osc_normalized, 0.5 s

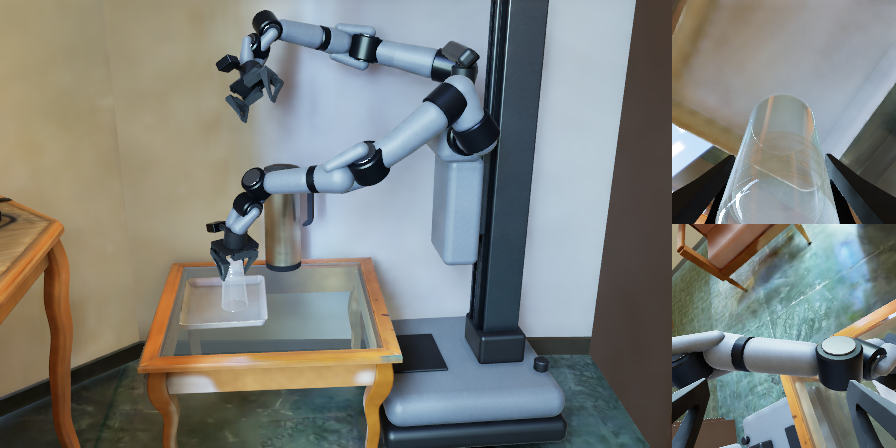R 494 41 535, -11 81 -58, 76 -31 -58, 89. L 571 78 126, 11 -19 -98, -84 -54 1, 55. Camera 493 1797 880, -10 -93 -34, -99 11 0

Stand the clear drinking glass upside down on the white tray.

[0.000, 0.000, 0.000, 0.000, 0.000, 0.000, -1.00, 0.039, 0.027, -0.190, 0.001, 0.004, 0.004, 0.70]
